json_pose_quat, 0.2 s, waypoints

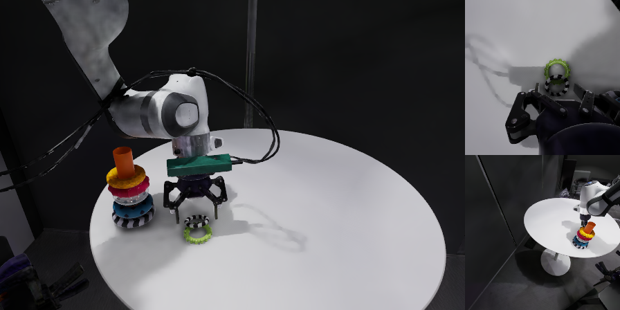R 546 8 13, -16 -24 -96, -83 55 0, 88. Camera 195 -478 520, 61 63 -48, 72 -69 1
{"arm": {"position": [0.546, 0.008, 0.013], "rotation": [0.127, 0.469, -0.871, 0.067], "gripper": 0.088}}

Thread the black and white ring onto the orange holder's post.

{"arm": {"gripper": 0.048}}
